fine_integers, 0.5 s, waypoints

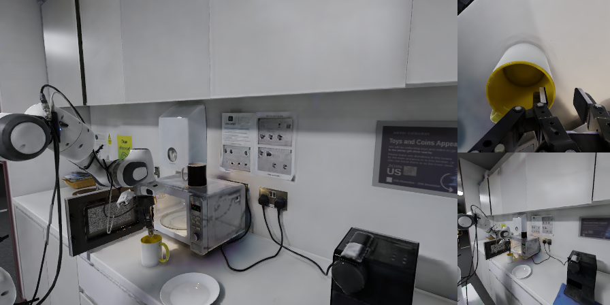R 549 95 109, 7 -5 -100, 65 76 1, 36. Camera -102 -756 579, 81 57 -14, 58 -82 0
54865,9544,10937,10693,28657,-324,3638

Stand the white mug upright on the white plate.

54558,8974,7915,10714,28515,-583,3571
